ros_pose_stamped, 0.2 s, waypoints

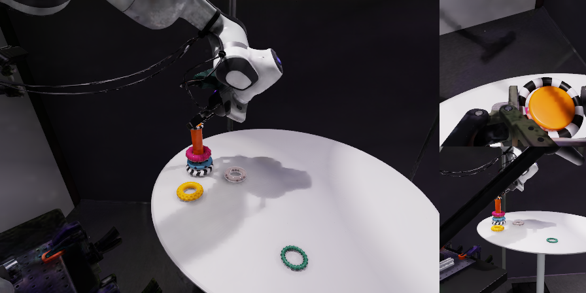R 625 109 195, -25 73 -64, 95 32 0, 58. Camera 180 -472 501, 61 63 -48, 71 -70 -1
pose: {position: {x: 0.6249, y: 0.1091, z: 0.1951}, orientation: {x: -0.527, y: -0.736, z: -0.247, w: 0.346}}
gripper: {position: 0.0583}

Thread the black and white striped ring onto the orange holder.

pose: {position: {x: 0.6270, y: 0.1091, z: 0.1685}, orientation: {x: -0.525, y: -0.736, z: -0.249, w: 0.347}}
gripper: {position: 0.0179}
